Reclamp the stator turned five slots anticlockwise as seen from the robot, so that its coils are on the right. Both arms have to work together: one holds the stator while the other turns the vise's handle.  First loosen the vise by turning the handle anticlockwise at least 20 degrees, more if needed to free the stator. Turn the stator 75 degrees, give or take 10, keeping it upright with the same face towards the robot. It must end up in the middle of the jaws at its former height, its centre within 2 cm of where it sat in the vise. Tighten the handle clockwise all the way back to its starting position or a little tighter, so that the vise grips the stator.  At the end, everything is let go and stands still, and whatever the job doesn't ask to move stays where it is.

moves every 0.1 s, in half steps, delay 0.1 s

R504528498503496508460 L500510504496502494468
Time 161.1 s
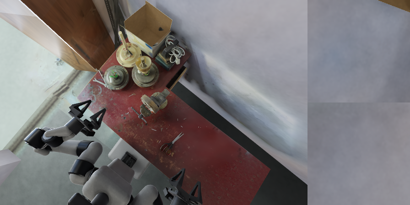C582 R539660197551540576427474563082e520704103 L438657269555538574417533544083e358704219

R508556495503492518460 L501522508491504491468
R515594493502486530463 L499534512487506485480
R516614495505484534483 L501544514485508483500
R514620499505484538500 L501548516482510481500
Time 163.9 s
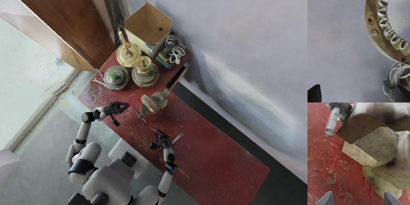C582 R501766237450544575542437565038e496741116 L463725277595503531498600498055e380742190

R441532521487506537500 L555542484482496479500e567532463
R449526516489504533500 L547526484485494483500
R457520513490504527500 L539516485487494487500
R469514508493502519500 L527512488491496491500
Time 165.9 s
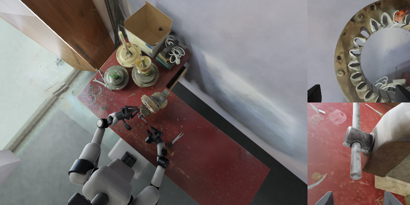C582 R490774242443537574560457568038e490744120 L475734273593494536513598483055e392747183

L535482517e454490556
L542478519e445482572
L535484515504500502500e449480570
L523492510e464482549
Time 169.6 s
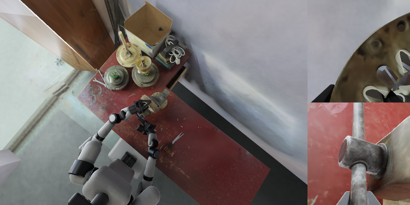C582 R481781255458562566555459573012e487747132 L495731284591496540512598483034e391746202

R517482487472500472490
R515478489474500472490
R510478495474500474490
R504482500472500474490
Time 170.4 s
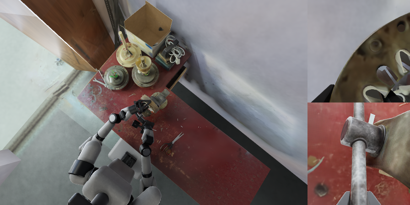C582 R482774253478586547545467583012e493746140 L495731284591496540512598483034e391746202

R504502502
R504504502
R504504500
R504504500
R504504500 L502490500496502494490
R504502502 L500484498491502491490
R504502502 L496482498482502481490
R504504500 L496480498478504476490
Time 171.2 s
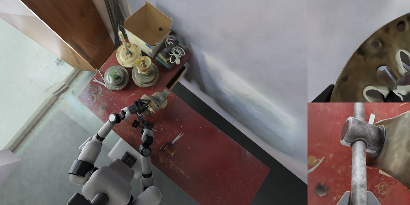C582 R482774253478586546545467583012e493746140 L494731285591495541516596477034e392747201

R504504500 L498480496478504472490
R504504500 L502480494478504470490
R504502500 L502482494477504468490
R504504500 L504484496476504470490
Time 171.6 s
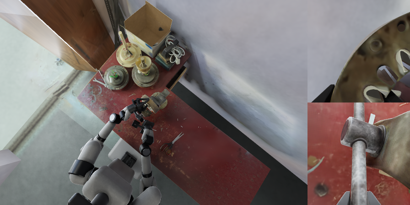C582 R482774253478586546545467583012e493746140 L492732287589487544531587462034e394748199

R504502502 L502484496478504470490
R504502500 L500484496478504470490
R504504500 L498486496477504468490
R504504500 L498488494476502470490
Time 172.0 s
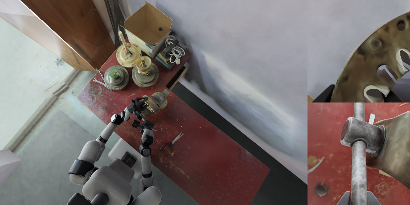C582 R482774253478586546545467583012e493746140 L490733288586480548545573448034e397749196

R504502500 L498488494476502470490
R504502500 L500488496478504470490
R504502500 L502488500478502470490
R504502500 L506490502478502470490e531506486
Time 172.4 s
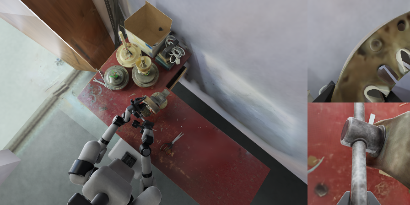C582 R482775253478586546545467583012e493746140 L488735290580475554558551437034e401749192

R504502502 L506492500478502470490
R504502502 L502494498478502470490
R504504500 L502494494478502470490
R504504500 L506498496478502470490
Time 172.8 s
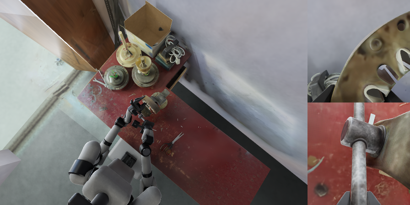C582 R482775253478586546545467583012e493746140 L487738291574471560567529431034e405750189

L508498499480502473490
R504504500 L508496499482502475490
R504502500 L508494493484502481490
R502502500 L507496487489504485490
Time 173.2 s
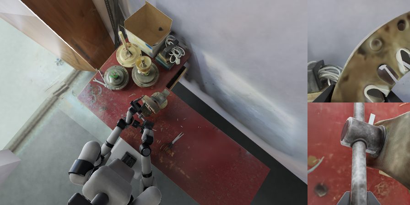C582 R482775253478586546545467583012e493746140 L486740292570470565570513430034e407750187

R502502500 L507498485493504489490
R504502500 L507500491495504488490
R504504498 L510498493497504492490
R502502500 L511496491500504494490
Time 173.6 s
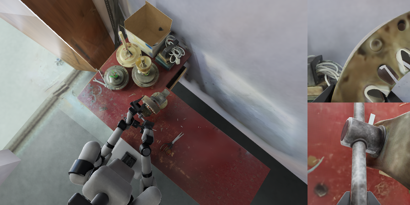C582 R482775253478586546545467583012e493746140 L486741292568469566571507430033e408750186

L511494491
L511490491
R502502500 L500500500500500500490
R502502498
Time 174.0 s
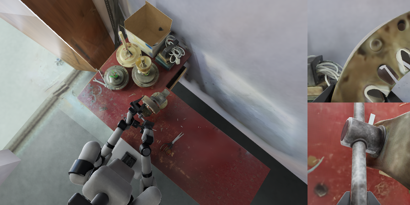C582 R482775253478586546545467583012e493746140 L485741292568469566571506430033e408750186

R504504498
R504502500
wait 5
R506512496513500511490 L502498500
R509524489524500524490 L504498502498500502490
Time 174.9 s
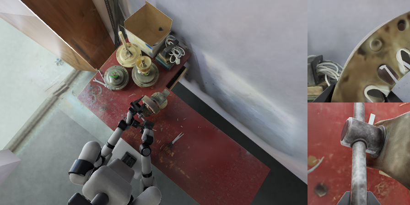C582 R482775254475584548545466582012e493746138 L485741292568469566571506430033e408750186

R511530485528502530490 L506498504
R511532483526502528490 L506502506
R509530485526502526490 L506500504
R507534487526502526490 L506496504
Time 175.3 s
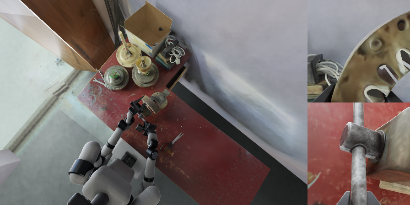C582 R483779252459565565553459574012e489747131 L486741292568470566571506430033e408750186

R505536490526500528490 L504496504
R505540490524500528490 L504496504
R503538492524502528490 L506496504
R503538492522502528490 L506496504
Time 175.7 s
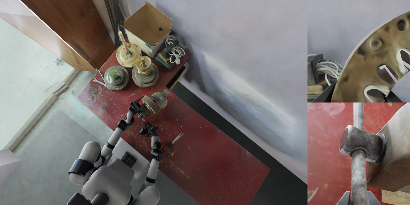C582 R483784253447536577563456564012e488747130 L486741292568470566571506430033e408750186

R498528498511502515490 L504496504
R492520503 L506496504
R494516500 L506496504
R494518500494500500490 L506496504
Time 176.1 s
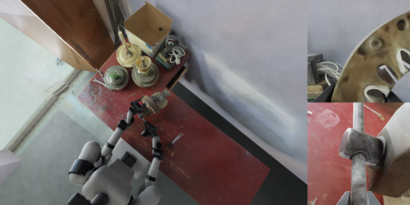C582 R482785253446530578565455562012e487748131 L486741292568470566571506430033e408750186

R494516502494500500490 L504496504
R492516505494502500490 L504496504
R490514507494502498490 L506496504
R490512507494502498490 L506496504
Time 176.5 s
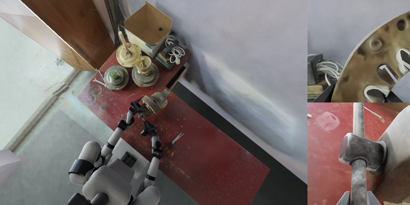C582 R481785255446530578564455562012e486748132 L486741292568470566571506430033e408750186

R496512502494502500490 L504496504
R500512498 L504496504
R502512498 L504496504
R502512498 L506496504
R502512498 L504496504
R502512498 L504496504
R502512496 L506496504
R502512496 L504496504
R502512498496502500531 L504496504500500502525
R502512498496502500531 L504496504500500502525
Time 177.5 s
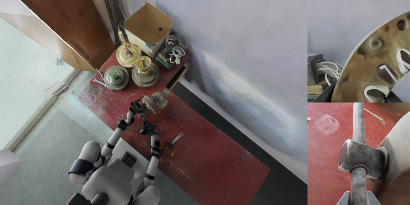C582 R480786255446532578565456563026e486748133 L486741292568470567571506430043e409750186

R500508498496500500524 L504498504498500502522
R498494500500500502506 L502500500500500500506
R498496500
hold
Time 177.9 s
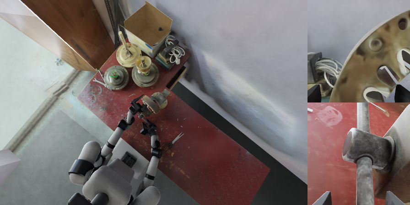C582 R480787255447533578565457563041e486748133 L486741293569470566571506430056e409750186

hold
R513486481500498498500 L487500485
R525476462498496498500 L472502470
R536468447496494496500 L452504452
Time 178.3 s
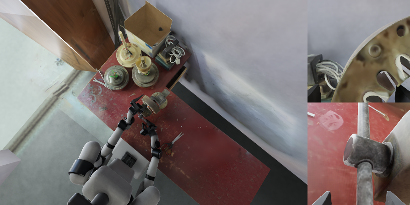C582 R480783252444532576563457564041e487747130 L485740290568469566571507430056e407750183

R550468442494496494500 L441512442
R540446449494496494500 L440510445
R535432455494496494500 L444510446e435476459
R522458472 L465506469e452484482
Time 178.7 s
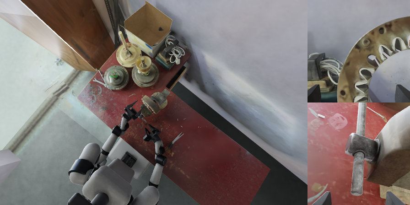C582 R487771243443536574560458568041e490744122 L474740279569469566570506429056e399747175

R511494487 L485508489
R506512494 L494502502
R508510495 L494502502
R508508497 L494502502
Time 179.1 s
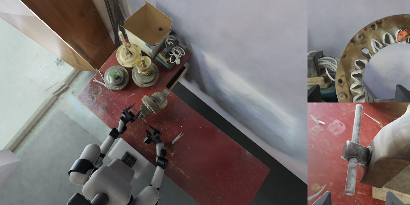C582 R488769242442536573559457568041e491743119 L473741277570470565570507429056e395746173

R508508497 L494502502
R508506497 L494500502
R508504497 L496500502
R504504498
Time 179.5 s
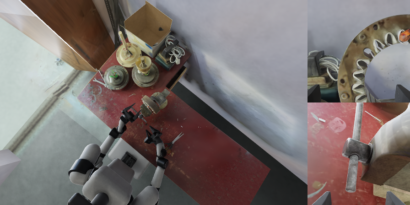C582 R489770242443537573559457568041e491743119 L473741278569470566570506429056e395746173

hold
hold
hold
hold
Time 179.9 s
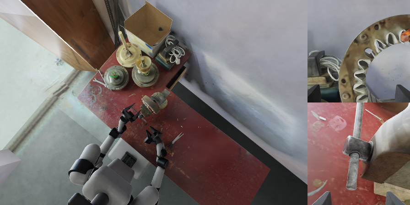C582 R489770241443537573560457568041e491743119 L473741278569470566570506429056e395746173

hold
hold
hold
hold
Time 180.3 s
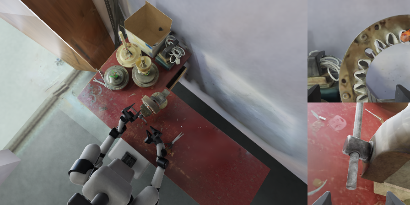C582 R489770241443537573560457568041e491743119 L473741278569470566570506429056e395746173

hold
hold
hold
hold
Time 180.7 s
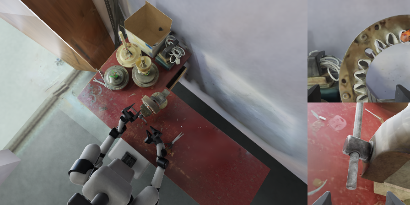C582 R489770241443537573560457568041e491743119 L473741278569470566570506429056e395746173

hold
hold
hold
hold
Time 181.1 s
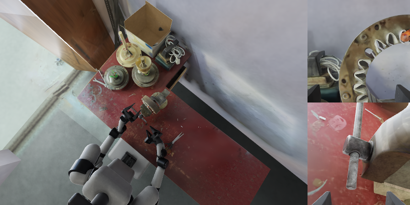C582 R489770241443537573560457568041e491743119 L473741278569470566570506429056e395746173

done
